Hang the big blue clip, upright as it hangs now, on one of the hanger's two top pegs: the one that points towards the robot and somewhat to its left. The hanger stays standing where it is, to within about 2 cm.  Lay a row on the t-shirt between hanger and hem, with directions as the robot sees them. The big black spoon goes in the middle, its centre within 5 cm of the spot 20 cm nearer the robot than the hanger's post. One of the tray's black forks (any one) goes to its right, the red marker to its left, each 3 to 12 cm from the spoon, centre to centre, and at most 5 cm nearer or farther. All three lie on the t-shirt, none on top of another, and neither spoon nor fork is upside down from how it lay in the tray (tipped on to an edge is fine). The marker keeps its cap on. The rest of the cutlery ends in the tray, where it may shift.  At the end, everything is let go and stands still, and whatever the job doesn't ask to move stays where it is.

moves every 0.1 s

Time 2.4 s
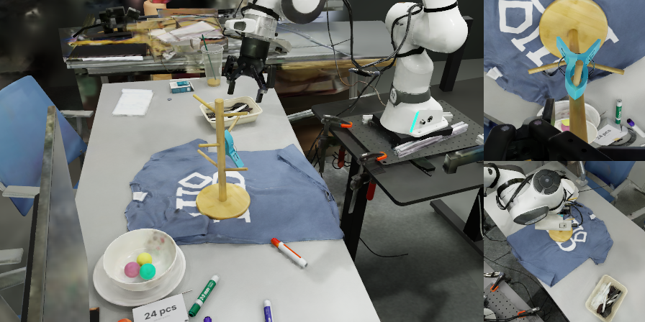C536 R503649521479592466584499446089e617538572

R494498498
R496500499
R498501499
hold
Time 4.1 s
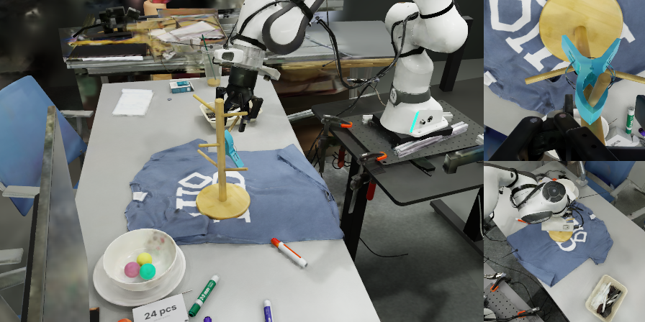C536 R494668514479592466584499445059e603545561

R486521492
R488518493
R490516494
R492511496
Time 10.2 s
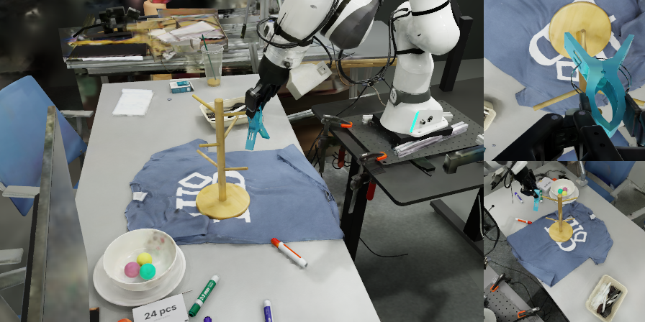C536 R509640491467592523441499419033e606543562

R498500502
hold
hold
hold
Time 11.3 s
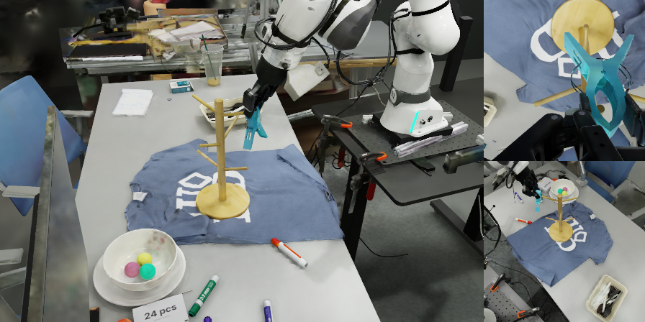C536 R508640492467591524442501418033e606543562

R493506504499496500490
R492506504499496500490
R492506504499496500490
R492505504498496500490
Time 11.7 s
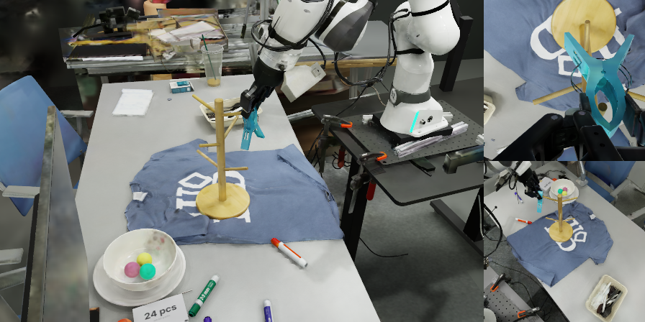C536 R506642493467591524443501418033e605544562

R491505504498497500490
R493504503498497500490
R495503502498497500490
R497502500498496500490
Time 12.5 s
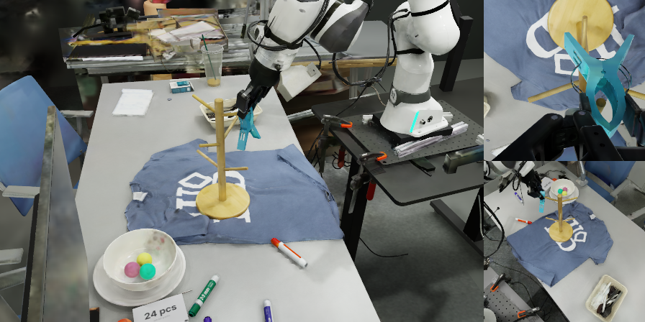C536 R503642494466591523444500417033e604544562

R501502501
R503501500
R504500500
R503499500
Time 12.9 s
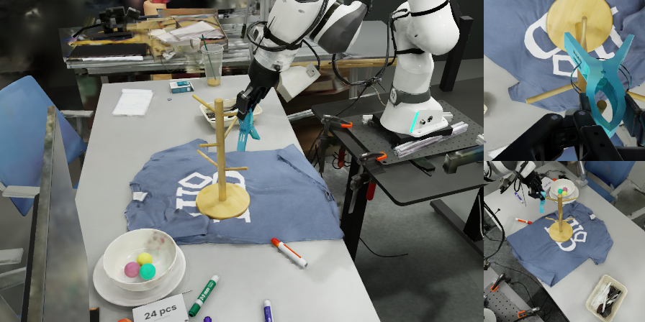C536 R503643494466592522445499416033e604544563

R502498500
R502498501
R501498501
R501498501
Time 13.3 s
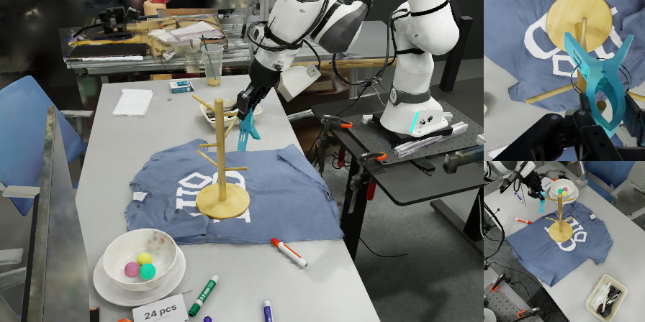C536 R504643494466591522445499416033e604544563

R501499501
hold
hold
hold
hold
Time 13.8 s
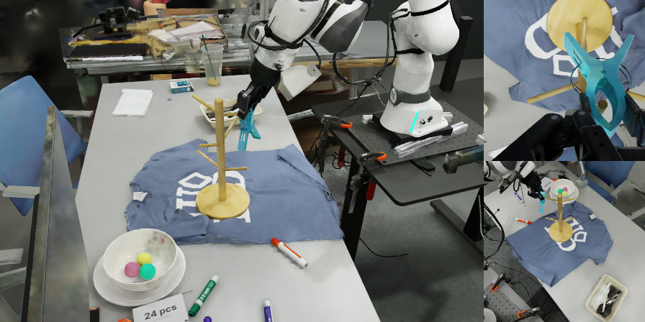C536 R504643494466592522445499416033e604544563

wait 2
R495502504
R489505508
R484508511
R480510512
R478513511
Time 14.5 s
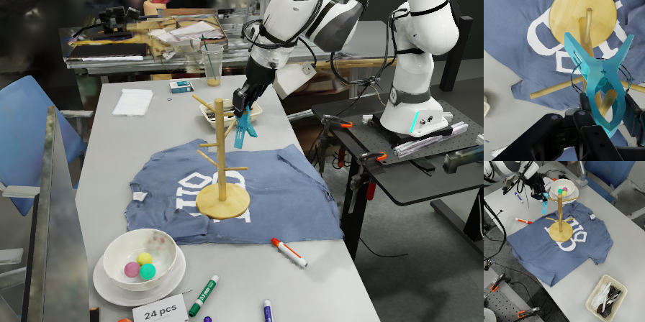C536 R501644498466592522444499417033e604544564

R477514510
R479515507
R481515504
R483515502
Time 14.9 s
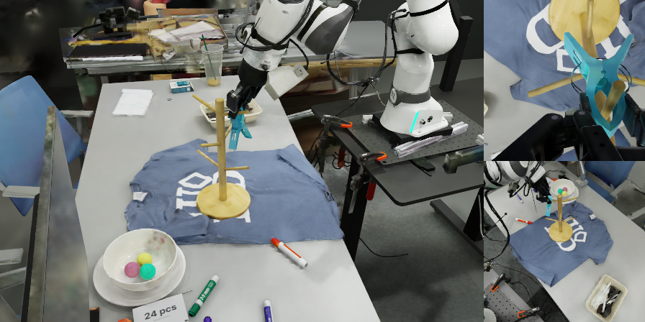C536 R497647501467592521444499417033e601545564

R484515501
R486512499
R487509498
R489506498502498501523
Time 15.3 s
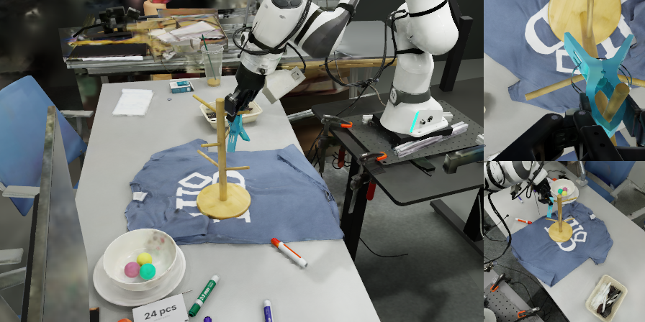C536 R496649502467592521444499417033e600546564

R489504497502499501523
R489504497501499501523
R490504497501499501515
R497494493501499501506
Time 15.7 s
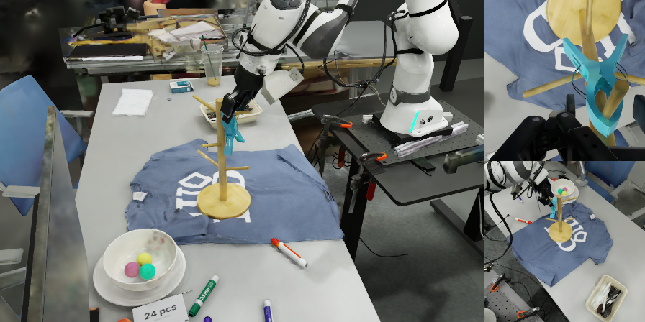C536 R495650502467592521445499417056e599546564

R506483489
R518467484
R529454482
R534451490501498498500
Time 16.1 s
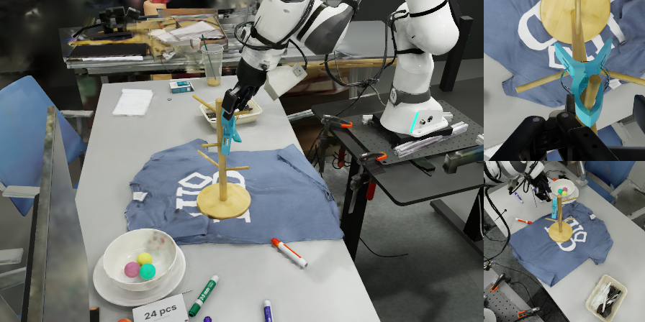C536 R497643497465591520446498416056e601545563

R535453499501496497500
R529467524501490495500
R524482545501485493500
R521495570500478490500
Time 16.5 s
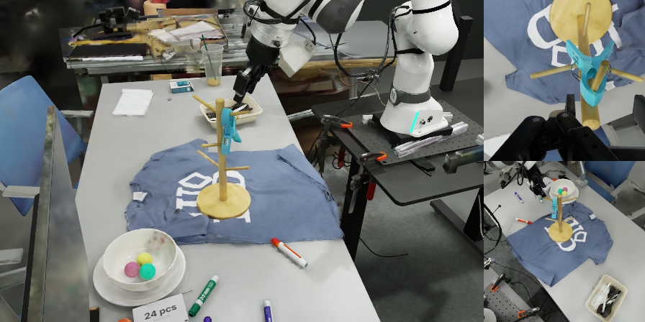C536 R503633500468593517456501410056e611541566

R519501586499473489500
R519503596498470489500
R520503598498469490500
R520505595498469491500
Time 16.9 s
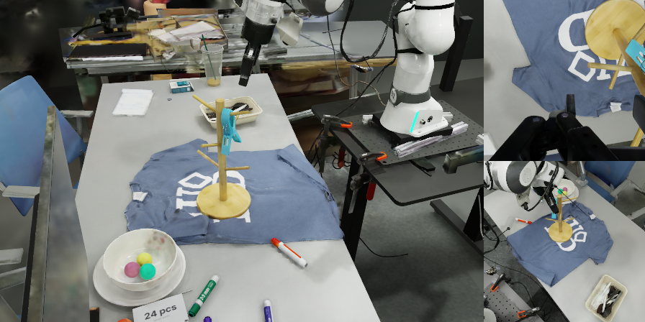C536 R504634528478597507486504401056e622537571

R519507592497471491500
R516513588497474492500
R512517585497476492500
R507523582498480493500
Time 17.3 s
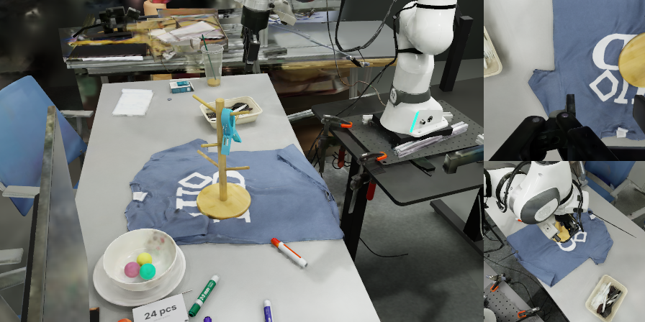C536 R505638557486599501514503401056e626536576

R503527580498484493500
R497532576498488494500
R492537574498491494500
R486541571498495495500
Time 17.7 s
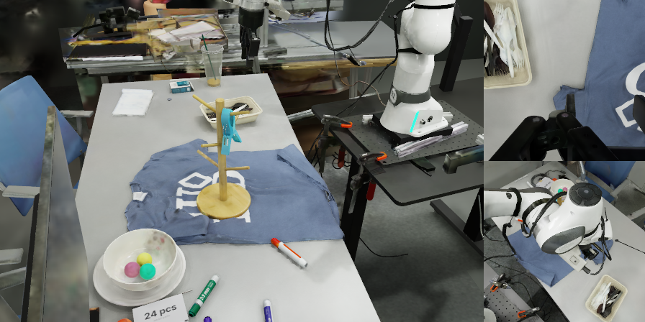C536 R505647583493600500527502404056e621537580

R480542570498497497500
R476543570498499498500
R474544571498499498500
R473544572498499498500
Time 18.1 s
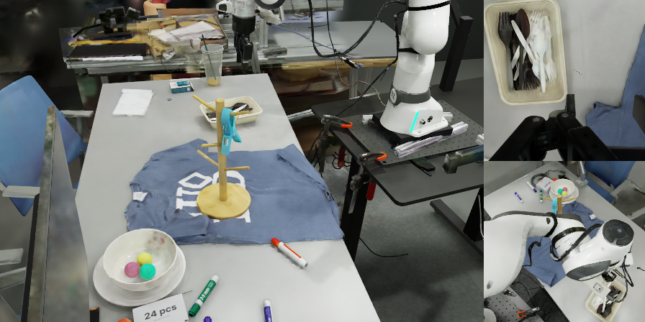C536 R501660606496600500529501404056e608541586

R472544572499500498500
R471544572499500498500
R470544572
R471540566498500499500
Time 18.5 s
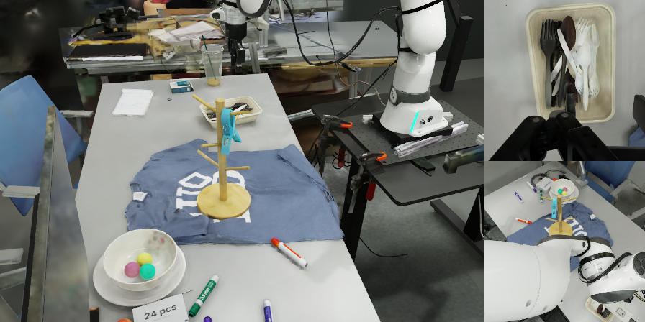C536 R495673629500600501530501405056e594549593

R473537561498500499500
R476529547
R480521535
R485511518
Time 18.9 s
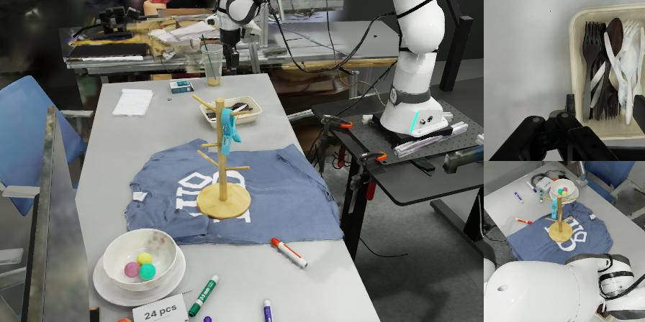C536 R490683645501600502531502405056e584558600

R490503506
R494498499
R496495496
R498495496
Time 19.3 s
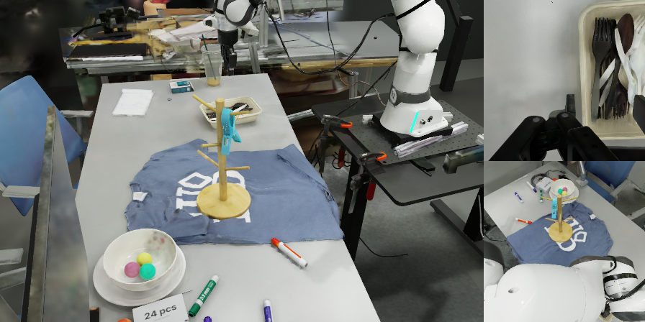C536 R488683647500600502531502405056e583560602

R499496495
R500497496
R500498497
hold
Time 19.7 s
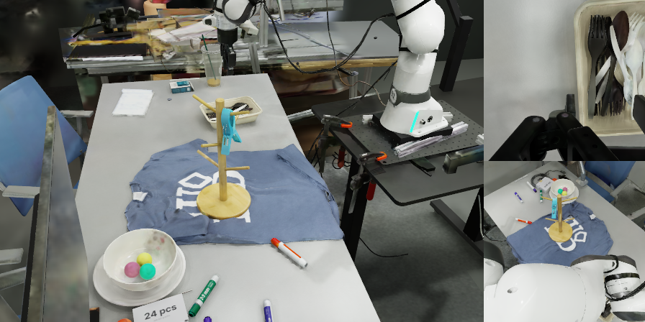C536 R488683646500600500530500405056e583560602

hold
hold
hold
R501511499502499500468
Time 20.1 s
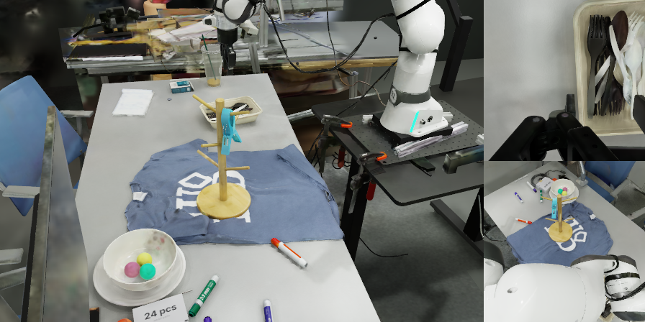C536 R488683646500600499530499405054e582560602

R502522498503499501468
R504540497506498502471
R504554496509497503481
R506562497510497503491
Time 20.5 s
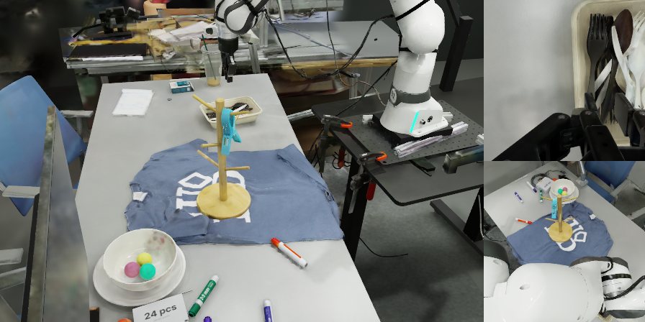C536 R488693644499600502532502405024e580563601

R506563498511497503500
R505552500510498503500
R503541502509499502500
R501530503507500502500
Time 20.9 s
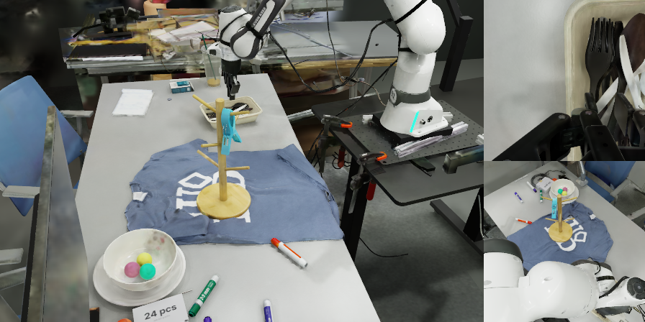C536 R490709642498600508535508407024e574569601

R500523504505500502500
R499520505504501502500
R499519506504501502500
R498517506504501502500
